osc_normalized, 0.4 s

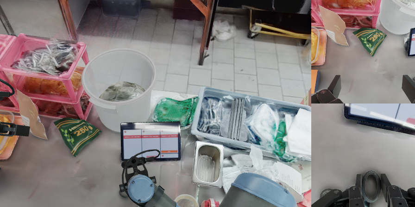R 415 39 17, 39 16 -91, 38 -92 1, 30. L 372 368 413, 46 -1 -89, 3 -100 2, 88. Camera 16 -93 1121, 58 8 -81, 14 -99 0

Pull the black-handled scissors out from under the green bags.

[0.003, 0.001, -0.012, 0.000, 0.000, 0.000, 0.73, 0.000, 0.000, 0.000, 0.000, 0.000, 0.000, -1.00]
